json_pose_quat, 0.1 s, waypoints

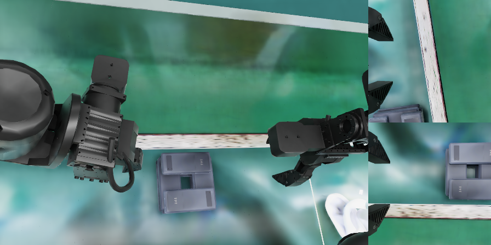R 267 -185 110, 0 0 -100, 100 0 0, 70. L 270 174 110, 0 0 -100, -18 -98 0, 69. Camera 145 195 702, 31 -28 -91, -8 -96 27
{"right": {"position": [0.267, -0.185, 0.110], "rotation": [0.001, -0.706, -0.708, 0.000], "gripper": 0.070}, "left": {"position": [0.270, 0.174, 0.110], "rotation": [0.001, 0.996, -0.088, 0.000], "gripper": 0.069}}

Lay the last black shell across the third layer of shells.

{"done": true}
